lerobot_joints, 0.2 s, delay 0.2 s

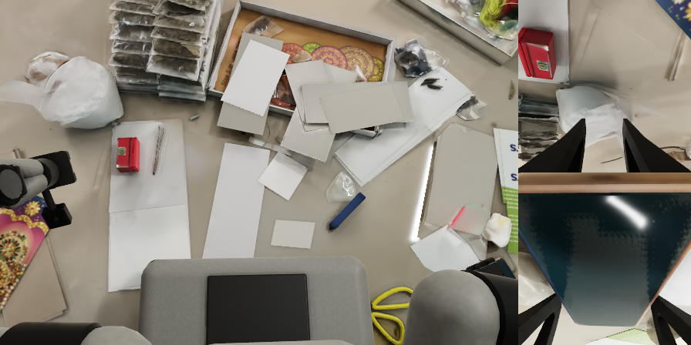R joints -19 74 -82 -66 -37 11 -4, 141 -589 20, 16 -38 -91, 91 41 -1, 73. L joints -55 75 -84 -90 -77 -16 -16, 384 424 187, 42 12 -90, -26 96 1, 30. Camera 106 49 999, 31 -6 -95, -2 -100 6
{"right_j1.pos": -19.2, "right_j2.pos": 74.3, "right_j3.pos": -81.7, "right_j4.pos": -65.9, "right_j5.pos": -37.5, "right_j6.pos": 10.8, "right_j7.pos": -3.6, "right_grip.pos": 81, "left_j1.pos": -54.8, "left_j2.pos": 74.8, "left_j3.pos": -83.6, "left_j4.pos": -90.0, "left_j5.pos": -77.2, "left_j6.pos": -15.6, "left_j7.pos": -16.2, "left_grip.pos": 33}

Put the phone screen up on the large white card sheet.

{"right_j1.pos": -33.1, "right_j2.pos": 83.8, "right_j3.pos": -92.1, "right_j4.pos": -86.5, "right_j5.pos": -41.7, "right_j6.pos": 16.7, "right_j7.pos": -11.7, "right_grip.pos": 36, "left_j1.pos": -54.8, "left_j2.pos": 74.8, "left_j3.pos": -83.6, "left_j4.pos": -90.0, "left_j5.pos": -77.1, "left_j6.pos": -15.6, "left_j7.pos": -16.2, "left_grip.pos": 34}
